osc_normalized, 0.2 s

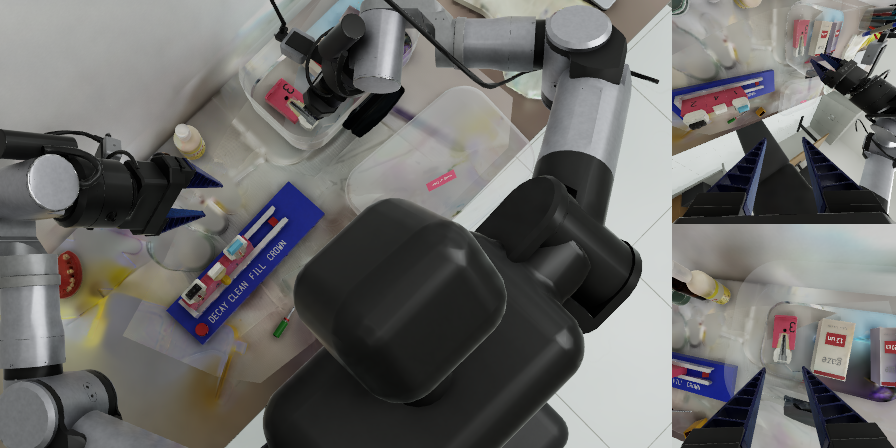R 421 -239 97, 33 23 -92, 24 -96 -15, 54. L 372 18 274, -30 -57 -77, 12 -82 56, 54. Camera 55 67 1439, 14 -13 -98, -69 -72 0

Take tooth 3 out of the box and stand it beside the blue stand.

[0.030, 0.015, -0.063, 0.027, 0.049, -0.049, -0.06, -0.001, 0.000, 0.001, -0.001, -0.003, 0.000, -0.03]
